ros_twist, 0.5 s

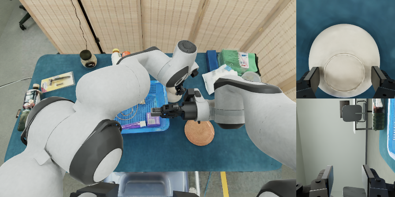R 415 -16 237, -14 99 0, 0 0 -100, 35. L 614 -106 72, -1 0 -100, -81 -59 1, 62. Camera 228 -14 834, 38 5 -92, 10 -99 -1

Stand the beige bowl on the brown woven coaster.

right_twist: {linear: {x: -0.036, y: -0.011, z: 0.001}, angular: {x: 0.00, y: 0.00, z: 0.00}}
right_gripper: {position: 0.035}
left_twist: {linear: {x: 0.000, y: -0.001, z: -0.001}, angular: {x: 0.00, y: -0.01, z: -0.01}}
left_gripper: {position: 0.008}
